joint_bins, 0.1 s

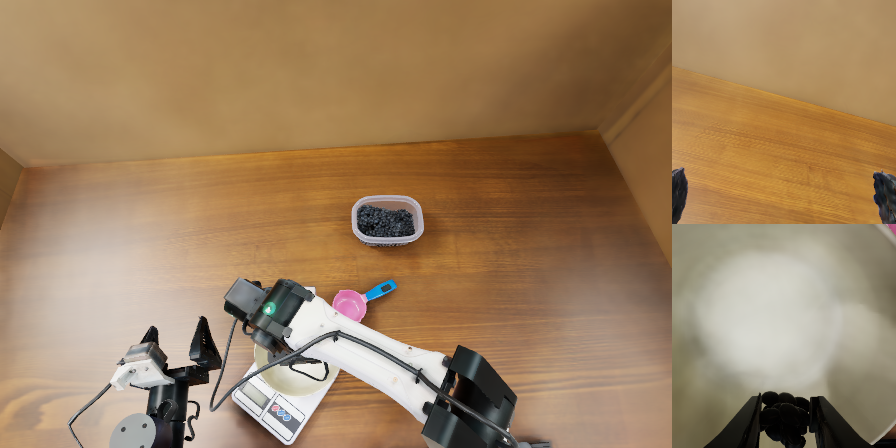R joints 56 113 94 -75 2 56, 208 49 126, -1 -5 -100, 0 -100 5, 21. L joints 4 2 2 -5 2 -14, 246 258 195, 100 3 -8, 5 -97 25, 88. Camera 71 -4 865, 47 -2 -88, -7 -100 -1

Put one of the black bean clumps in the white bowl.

129 129 126 131 128 129 56 128 128 128 128 128 128 255
